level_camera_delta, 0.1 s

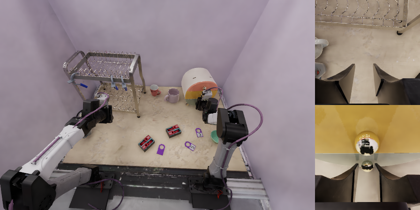R 315 735 616, -7 30 95, 100 1 6, 34. L -306 634 423, 4 66 75, 100 0 -6, 38. Camera 801, -1 78 63, 100 1 0

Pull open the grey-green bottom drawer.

R500499498500500499483 L500500500500500500499
